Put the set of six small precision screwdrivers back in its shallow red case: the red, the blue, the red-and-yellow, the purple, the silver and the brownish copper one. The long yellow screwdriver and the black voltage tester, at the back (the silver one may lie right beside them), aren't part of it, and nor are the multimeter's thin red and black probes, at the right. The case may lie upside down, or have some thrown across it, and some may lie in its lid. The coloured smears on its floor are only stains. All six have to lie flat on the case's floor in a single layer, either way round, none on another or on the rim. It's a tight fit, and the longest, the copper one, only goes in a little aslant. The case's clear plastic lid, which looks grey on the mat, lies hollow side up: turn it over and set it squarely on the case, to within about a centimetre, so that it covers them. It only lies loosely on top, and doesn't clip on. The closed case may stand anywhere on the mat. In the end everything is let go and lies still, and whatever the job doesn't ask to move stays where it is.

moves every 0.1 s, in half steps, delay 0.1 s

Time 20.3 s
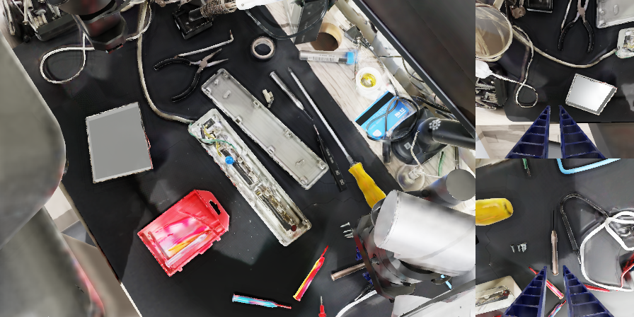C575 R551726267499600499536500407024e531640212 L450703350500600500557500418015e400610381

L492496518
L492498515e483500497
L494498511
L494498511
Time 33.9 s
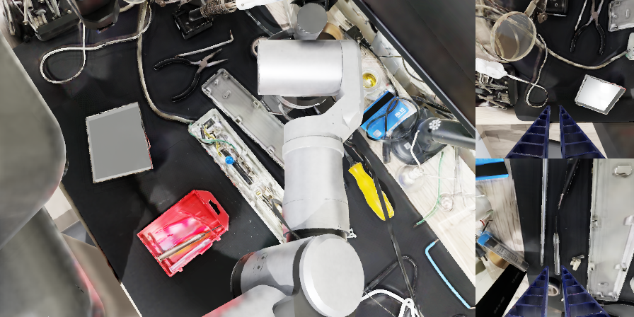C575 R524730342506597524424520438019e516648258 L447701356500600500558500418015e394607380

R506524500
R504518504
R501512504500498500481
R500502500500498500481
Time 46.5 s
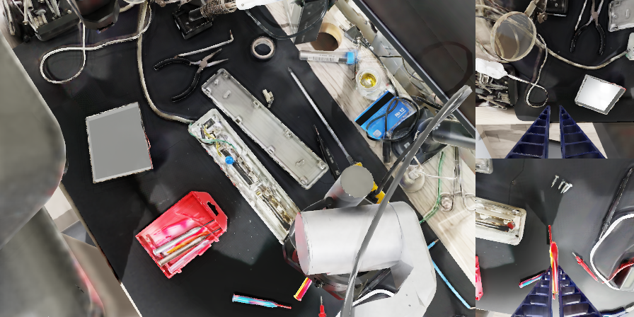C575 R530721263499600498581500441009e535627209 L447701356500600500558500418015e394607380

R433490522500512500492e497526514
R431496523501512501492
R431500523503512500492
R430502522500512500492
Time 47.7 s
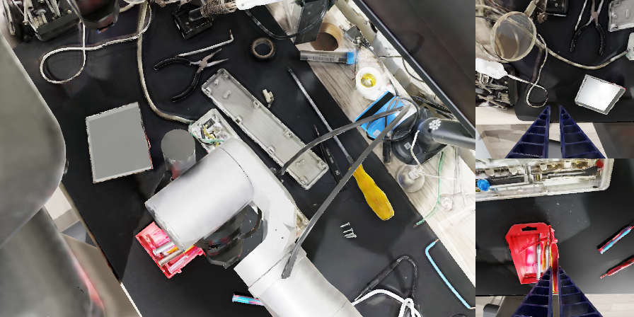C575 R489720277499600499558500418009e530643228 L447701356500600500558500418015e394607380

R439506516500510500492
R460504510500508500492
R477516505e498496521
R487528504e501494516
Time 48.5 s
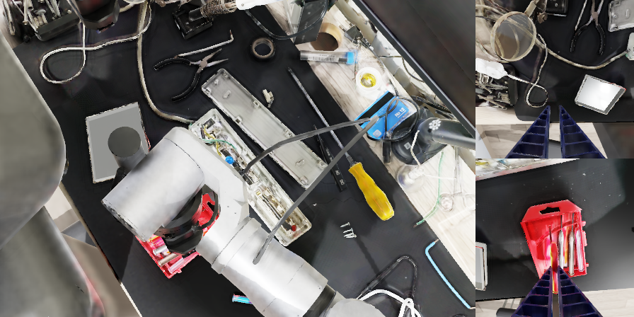C575 R477726281499600499551500414009e526649238 L447701356500600500558500418015e394607380

R496514501
R496512501500502500492
R496512501
R494512500
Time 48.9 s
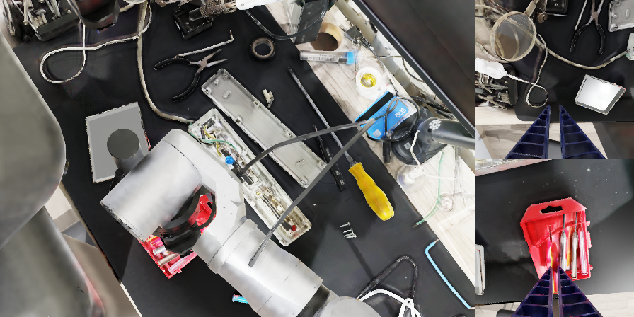C575 R476728281499600499550500414009e525650238 L447701356500600500558500418015e394607380

R496508501e501496504
R499504501e503494506
hold
hold
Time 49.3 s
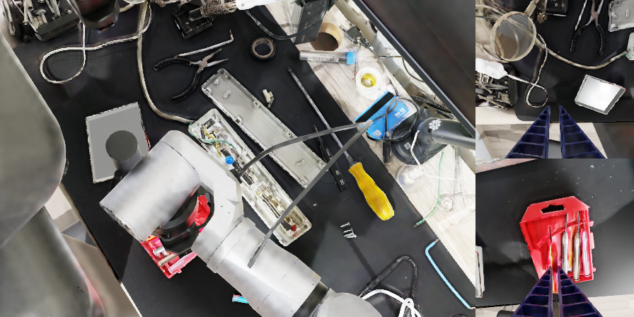C575 R475730281499600499550500414009e524650239 L447701356500600500558500418015e394607380

hold
R499514499
R499530499
R502530493
R505522490
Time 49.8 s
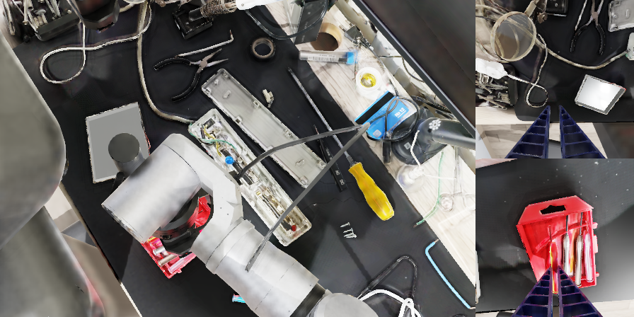C575 R475733281499600499550500414009e524651238 L447701356500600500558500418015e394607380

R506510495500502500514
R504504499500502500507
hold
hold
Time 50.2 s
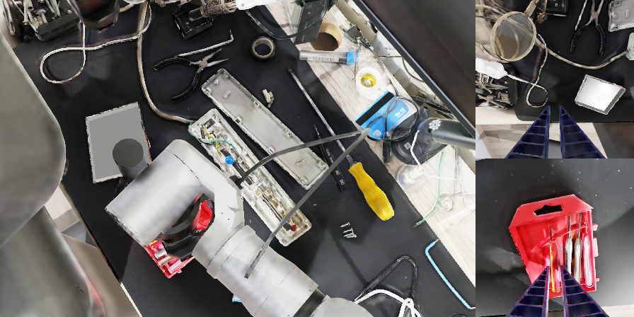C575 R476735280499600499550500413017e524652237 L447701356500600500558500418015e394607380

hold
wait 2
R503480500
R500458500
R499428501
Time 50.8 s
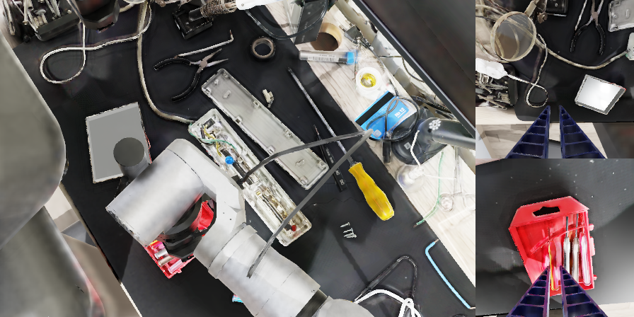C575 R476733280499600499549500413016e524651237 L447701356500600500558500418015e394607380

R499412501503498497500
R500444506
R497482503
hold
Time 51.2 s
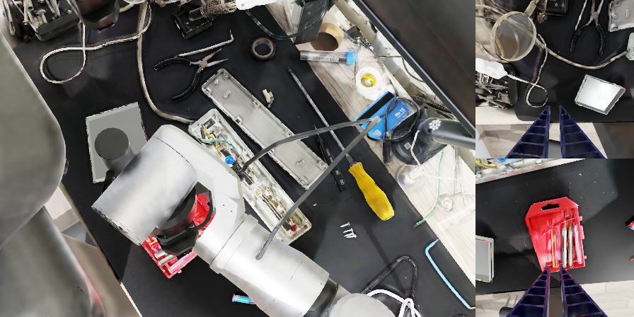C575 R476721280500600500550500413016e527646239 L447701356500600500558500418015e394607380

hold
R522502480499512501500
R545506461499526501500
R541506465499524501500
R538506467500522500500
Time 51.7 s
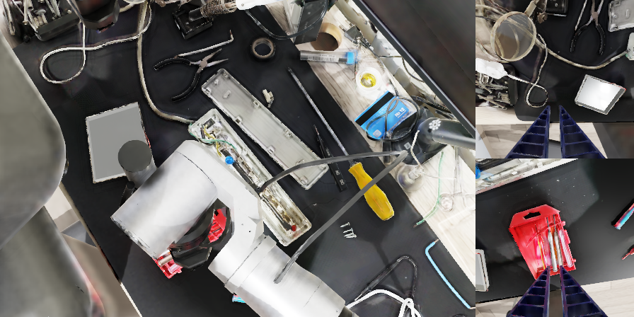C575 R482721275500600499540500408016e529644231 L447701356500600500558500418015e394607380

R547508462501528501500
R539508466500522500500
R539508466500522500505
R547508462501528501505
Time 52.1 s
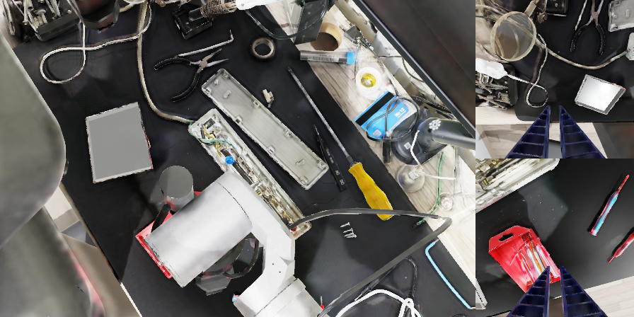C575 R490723269499600500524500403016e532641218 L447701356500600500558500418015e394607380

R541506467499524501500
R536506469499522501500
R541508467500524500500
R541508465500522500500
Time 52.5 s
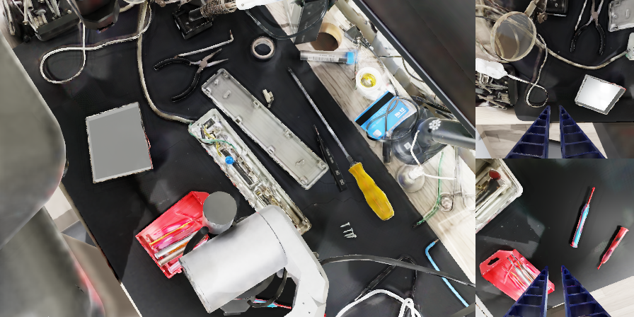C575 R499724262499600500506500400020e532637207 L447701356500600500558500418015e394607380

R522504480500512500500
R518504484499510501500
R519504485500512503500
R522504482500512500500
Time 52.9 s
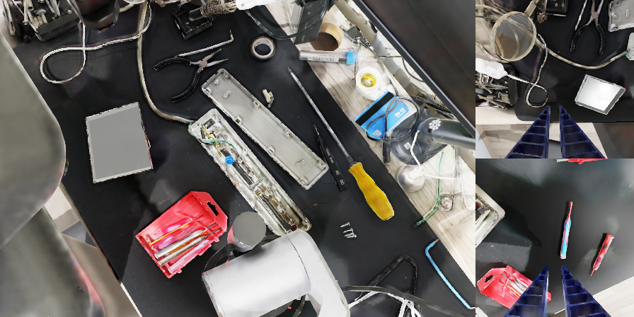C575 R505725257498600500496500400020e531634200 L447701356500600500558500418015e394607380

R517504486500510500500e491498478
R513504491500508500500e492502483
R510502490500506500500
R509502492500506500500
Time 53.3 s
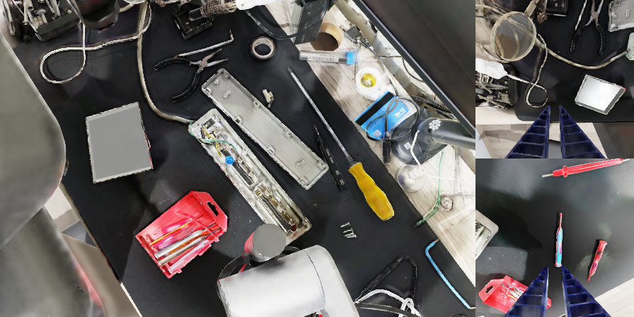C575 R508726255498600500489500401020e530632196 L447701356500600500558500418015e394607380

R509502492
R509502492499506501500
R509502492
R506502495
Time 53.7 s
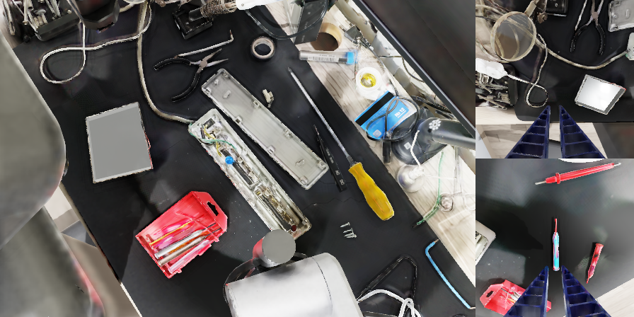C575 R510726253498600500486500401020e530631194 L447701356500600500558500418015e394607380

hold
hold
hold
R500530500500502500500
R497560500
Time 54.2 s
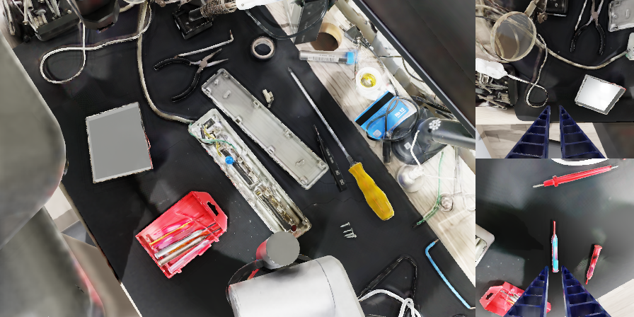C575 R511727253498600500485500401020e529632194 L447701356500600500558500418015e394607380

R494546497
R496524498
R499520501
R497514500500500500480
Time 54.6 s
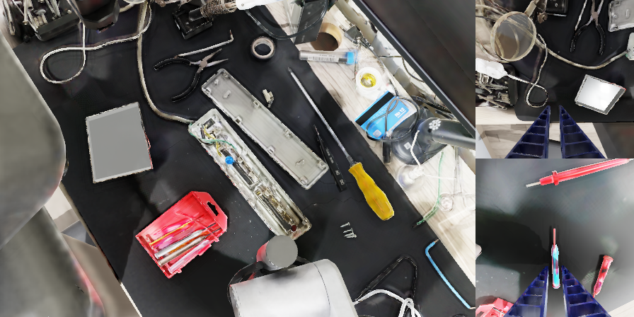C575 R510735253498600500484500401020e528636195 L447701356500600500558500418015e394607380

R497506500500500500480
R499502501500500500491
R499502501500500500492
R499502501500500500492
R499500501500500500493
R499476501
R499454501
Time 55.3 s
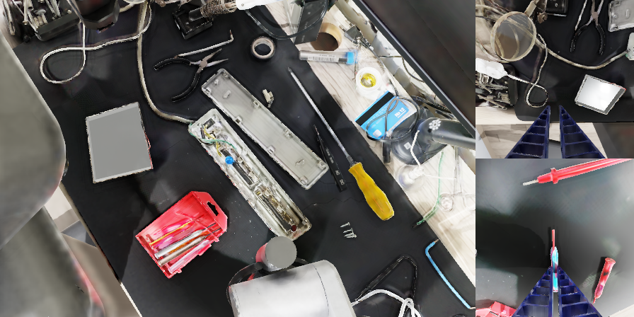C575 R510735252498600500484499401008e528636195 L447701356500600500558500418015e394607380

R482444519501490499493
R465448533501480499492
R449470548503474500492
R446492550503472500492e501548557
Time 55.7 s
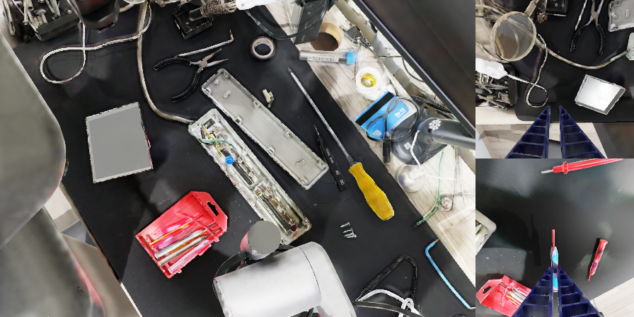C575 R506726256498600499492499400008e530635198 L447701356500600500558500418015e394607380

R458500537501478501492e497542544
R458500537501478501493
R453502544500474500493
R459502535500478500493
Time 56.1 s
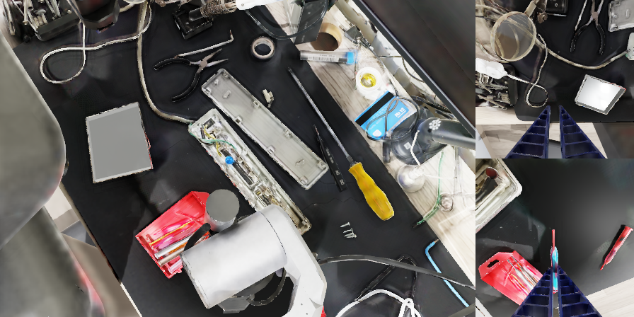C575 R496726265498600500510500400008e530642209 L447701356500600500558500418015e394607380

R462502535500478497493
R453502544500474497492
R458502537500478500493
R465502533500480500493
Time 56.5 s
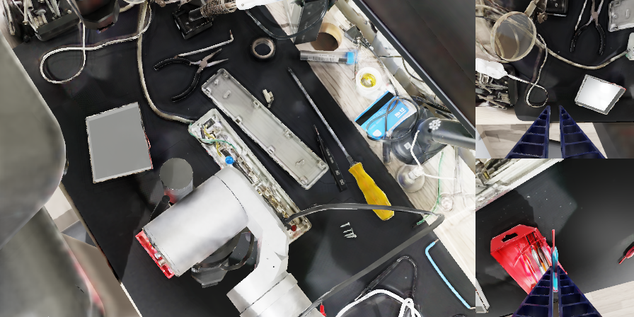C575 R487726273498600499526500404008e528648222 L447701356500600500558500418015e394607380

R463502534500478500492
R463502534501480499493
R477502519500488500492
R484506515500490500492
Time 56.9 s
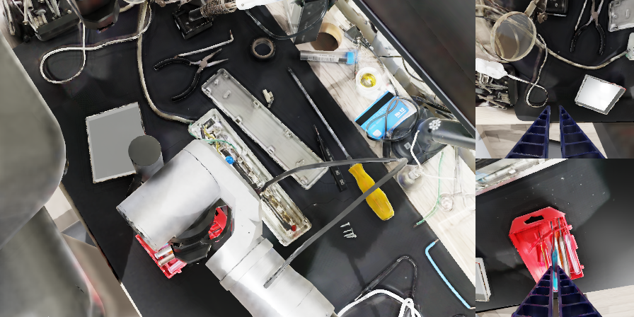C575 R480726279498600500539500408008e526651232 L447701356500600500558500418015e394607380

R484510515499490499493
R484510515501490499493
R487508512501492499493e499492525
R490506510e501490524
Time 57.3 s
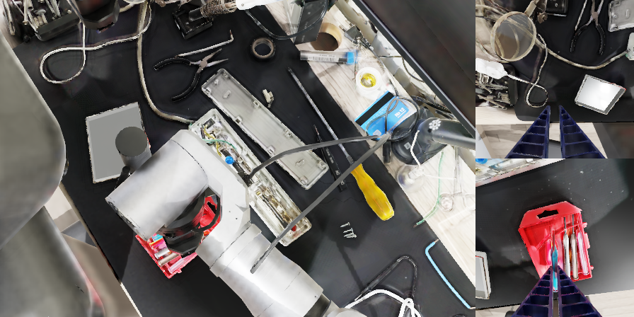C575 R477728282499600500545500411008e524652236 L447701356500600500558500418015e394607380

R491504508500496500492
R490504507500494500493
R490504507500494500493
R491506508500496500492
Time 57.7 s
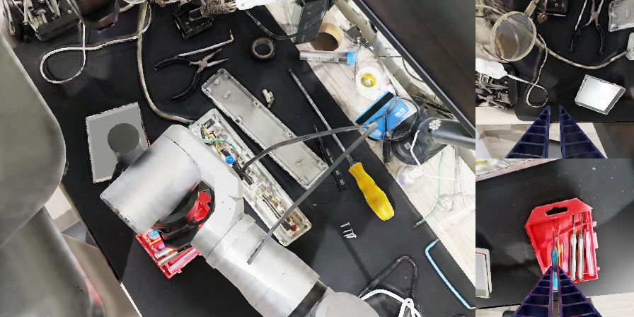C575 R475729283499600500548500412008e524651239 L447701356500600500558500418015e394607380

R494504505
R496502504
hold
hold
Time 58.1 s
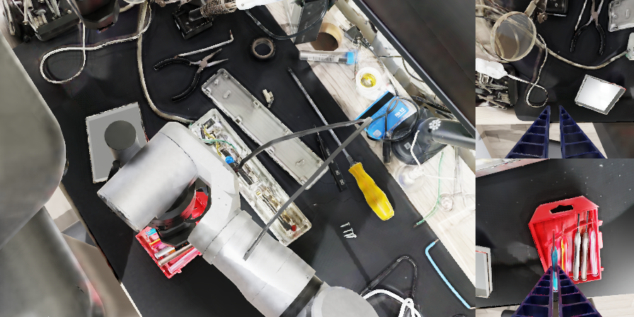C575 R474730284498600499549500413008e523651241 L447701356500600500558500418015e394607380

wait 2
R501514501
R503530500500498500493
R503530492
R506520489
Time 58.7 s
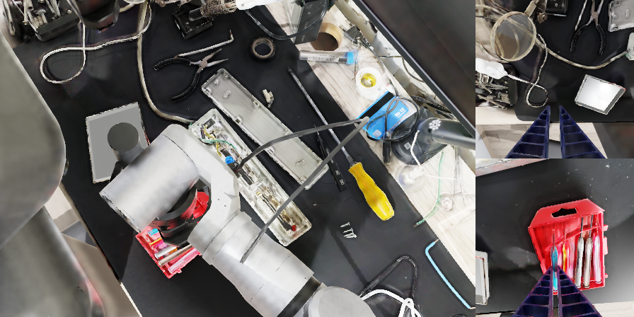C575 R474733284499600500549501413008e522652240 L447701356500600500558500418015e394607380

R506510492499500499514
R503504494499500499507
hold
hold
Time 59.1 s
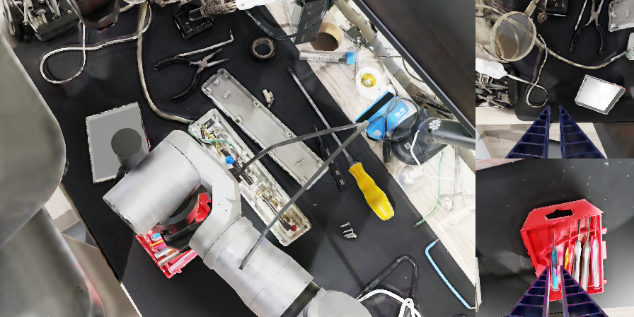C575 R475735283499600499550500413016e522653239 L447701356500600500558500418015e394607380

hold
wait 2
R500480500
R500458500
R501428504
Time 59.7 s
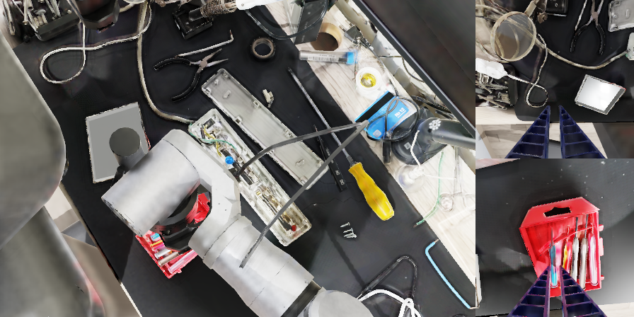C575 R475733282499600499550499413015e523652240 L447701356500600500558500418015e394607380

R500410503503500497500
R500444506
R500482503
hold
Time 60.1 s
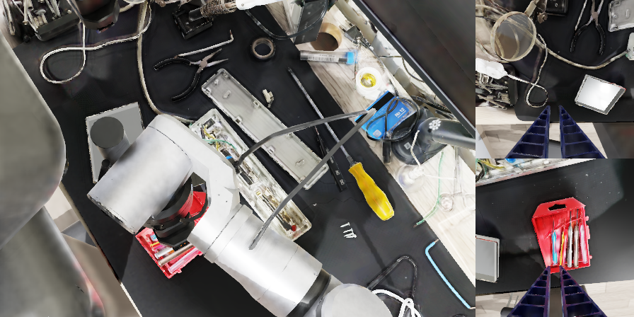C575 R475720283500600500549500413015e525647241 L447701356500600500558500418015e394607380

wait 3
R515502475500512500500
R530506450500524500500
R524508453500520500500
R523506454500520500500
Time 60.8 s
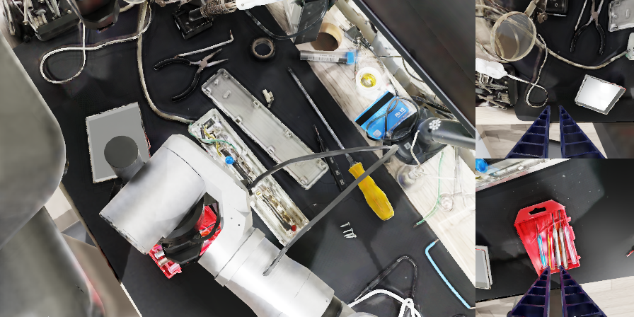C575 R479721277501600500540499408015e528647234 L447701356500600500558500418015e394607380

R527508444500526500500e518480428
R523506454500522500500e515480440
R523506451500520500504
R529508443501526501500
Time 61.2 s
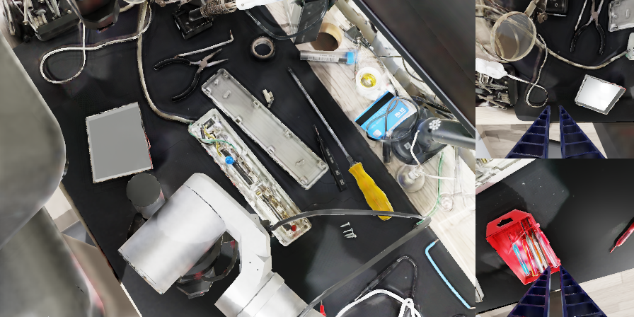C575 R484722267501600500525499403015e530644221 L447701356500600500558500418015e394607380

R523506451500522500500
R523506454500522500500
R527508447500526500500
R524506453500520500500
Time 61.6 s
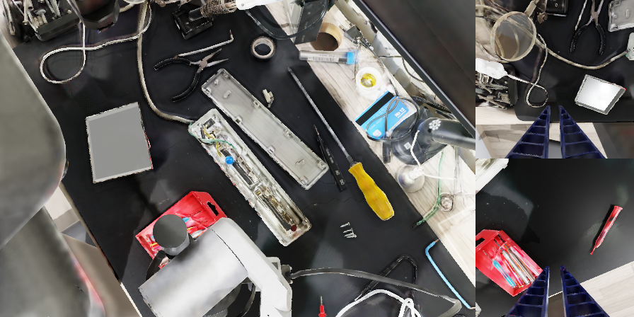C575 R490724256501600500507500400018e531639206 L447701356500600500558500418015e394607380

R521506455500520500500
R527506453501522499500
R524506453500520500500e481472438
R511504473500512500500e486488464
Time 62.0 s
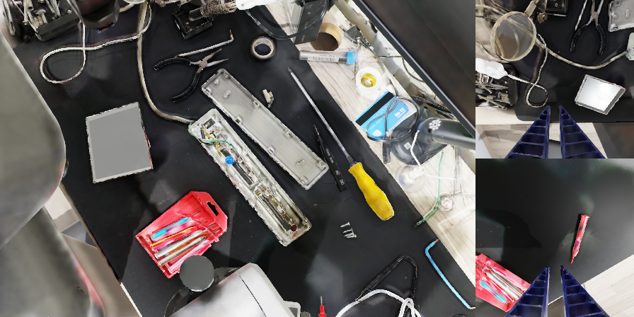C575 R496725246502600500492500400018e529633193 L447701356500600500558500418015e394607380

R509504481500510500506
R512502481500510500506
R514502476500512500500
R511504482500510500500
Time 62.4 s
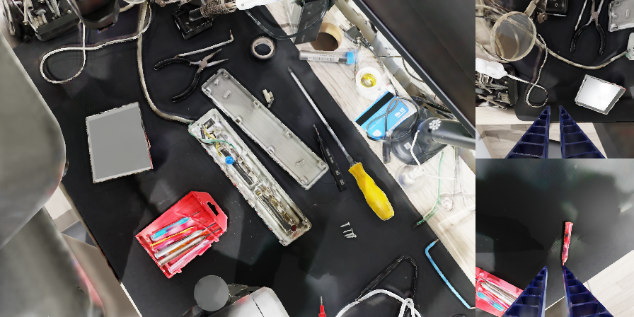C575 R498725242501600500484500401023e526629187 L447701356500600500558500418015e394607380

R509504483500506500500
R510502488501506499500
R509502489
R505502490500504500500
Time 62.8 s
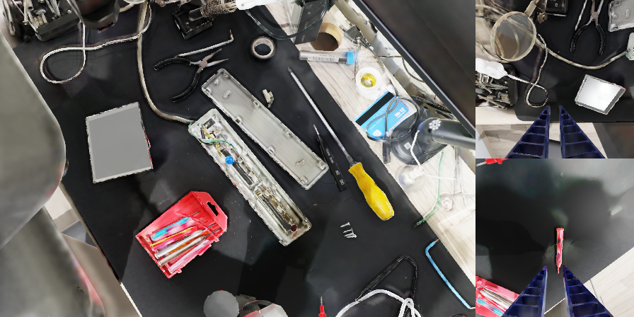C575 R500726239502600500479500402023e525626184 L447701356500600500558500418015e394607380

R505502490500506500500
R506502489
R504502493
R504502499
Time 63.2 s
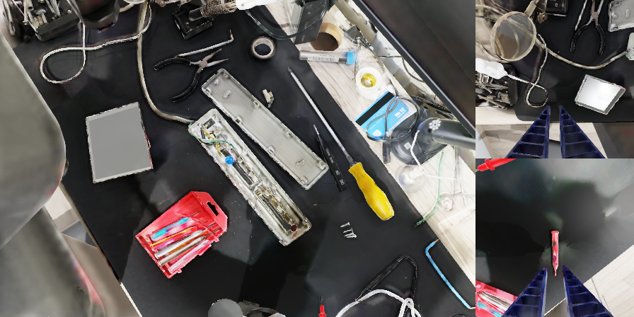C575 R500726237501600500476500403023e525624182 L447701356500600500558500418015e394607380

hold
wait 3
R501530501500502500500
R501560499
R497546494
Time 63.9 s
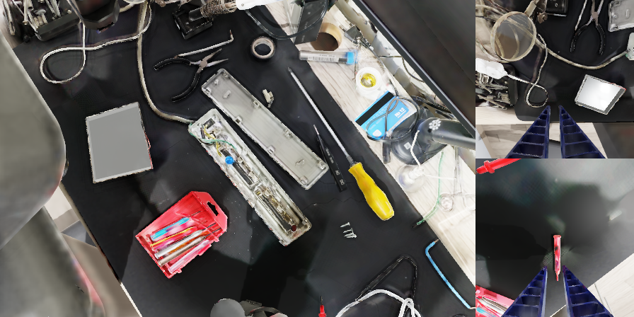C575 R501730237502600500476501403023e524626183 L447701356500600500558500418015e394607380

R497526494
R499522499
R497516497500500500476
R499506499500500500476
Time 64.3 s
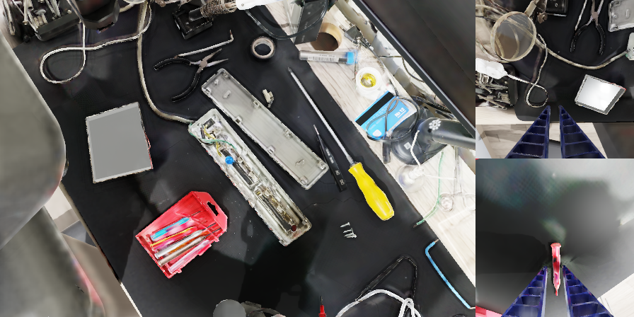C575 R501736237502600500475500403017e524631184 L447701356500600500558500418015e394607380

R499502499499500501489
R499502499499500501492
R499500499500500500492
R499500499500500500492
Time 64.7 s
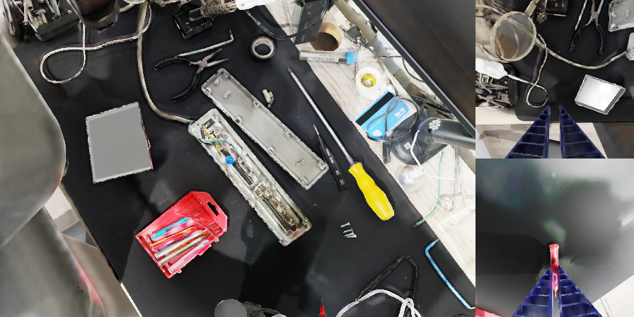C575 R501736237502600500475500403008e524631184 L447701356500600500558500418015e394607380

R499476499
R499452499
R489444529500488500492
R475448556500476500492
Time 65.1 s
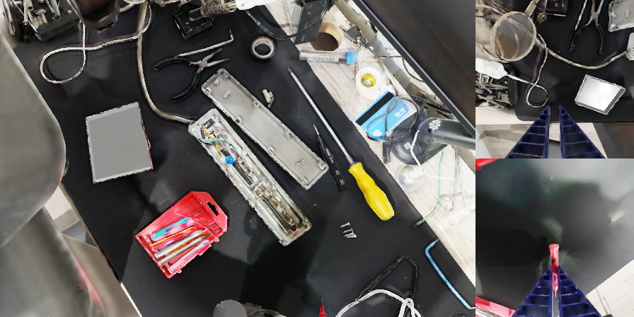C575 R501730237502600499476499403008e524629184 L447701356500600500558500418015e394607380

R469470572503470500492e516552556
R469492570503470500492e509562563
R471502560501476501492
R474502560500476500492
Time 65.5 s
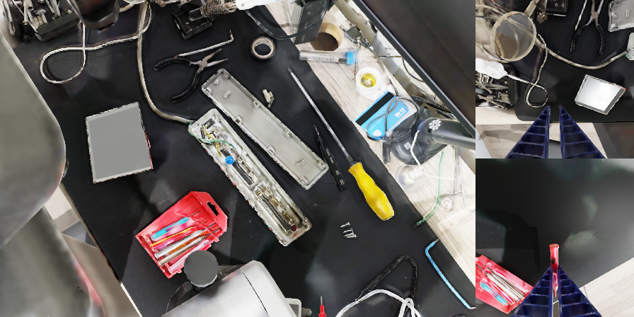C575 R495726250501600500496500400008e527637195 L447701356500600500558500418015e394607380

R472502561500472500492
R474500560500474500492
R474502557500474500492
R472502561500472500492
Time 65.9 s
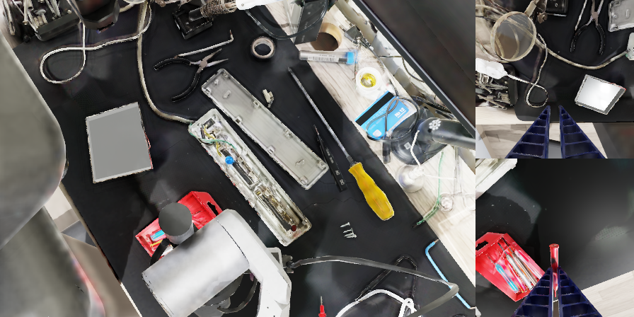C575 R489726262501600500515500401008e529645211 L447701356500600500558500418015e394607380

R474502557500476500492
R475502559500474500492
R475502556500474500492
R478502553499478499492
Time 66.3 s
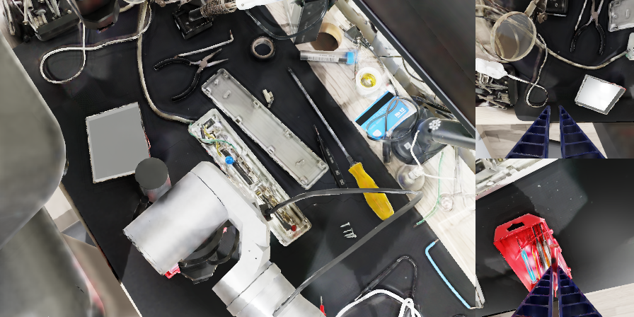C575 R483726275501600501534500406008e527649226 L447701356500600500558500418015e394607380

R486502532499486499492
R491506525500488500492
R489510524500488500492
R489510524500490500492
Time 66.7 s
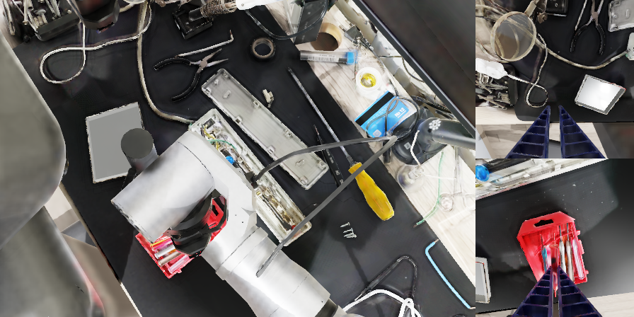C575 R480727282501600501544500410008e525650235 L447701356500600500558500418015e394607380

R492508518500492500492e498492527
R494506514500494500492e501490524
R494506511
R494506508500496500492
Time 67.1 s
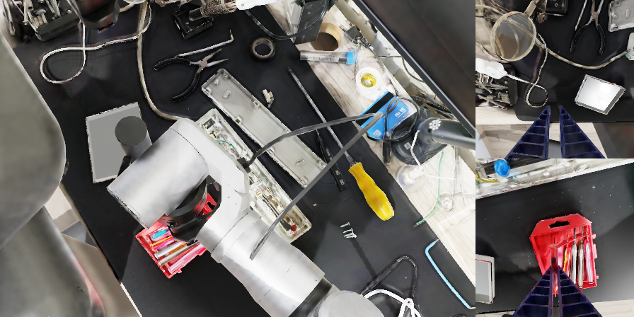C575 R479729286501600501549500413008e524650240 L447701356500600500558500418015e394607380

R495504510500494500492
R497504511
R495504510500496500492
R496504504
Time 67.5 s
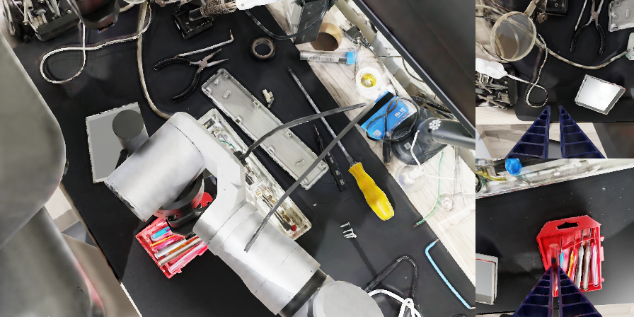C575 R478729288501600501551500414008e523650242 L447701356500600500558500418015e394607380

hold
hold
hold
R499514499
R496526498
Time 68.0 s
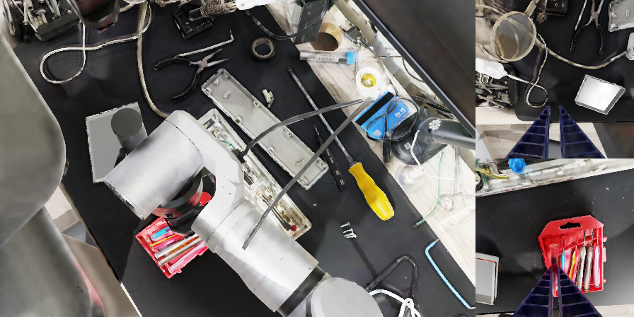C575 R477730288501600501552500415008e523650243 L447701356500600500558500418015e394607380

R497528494
R502524493
R503514494499500499514
R503504497499500499507
